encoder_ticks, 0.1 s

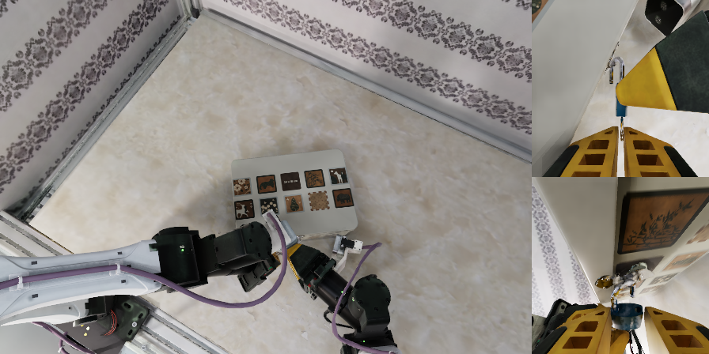R joints 35 111 29 64 -40 82, 268 9 63, 24 94 -24, -11 -22 -97, 23. L joints -47 84 43 -13 3 -20, 241 37 70, 38 -46 -80, -51 -83 23, 1. Camera 164 12 752, 30 16 -94, 49 -87 1
2441,3310,2374,2778,1594,2985,23,1508,2999,2542,1898,2082,1825,1

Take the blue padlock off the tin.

2439,3305,2371,2771,1605,2987,16,1502,2974,2528,1891,2082,1819,0
